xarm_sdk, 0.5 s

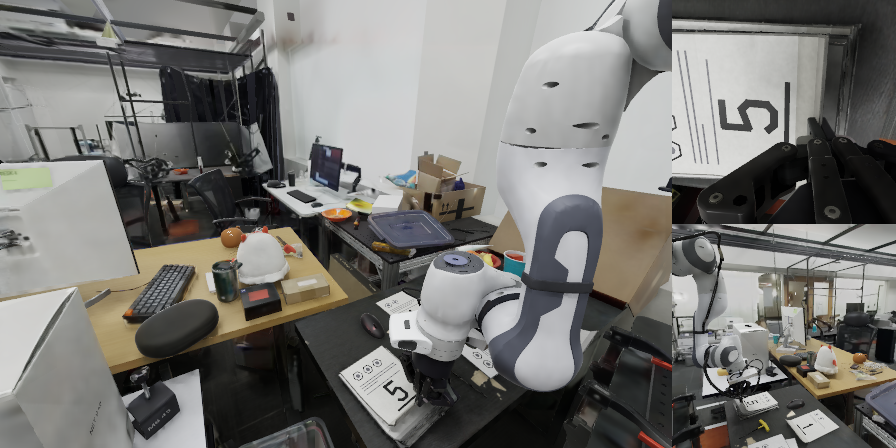R 432 197 68, 8 -1 -100, -99 7 -8, 3. Camera 241 588 615, 72 -60 -36, -64 -77 0
arm.set_servo_cartesian([431.6, 197.1, 67.8, -175.3, -0.2, -93.8])
arm.set_gripper_position(26)

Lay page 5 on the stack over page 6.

arm.set_servo_cartesian([432.4, 198.2, 52.1, -175.0, -0.4, -94.6])
arm.set_gripper_position(349)
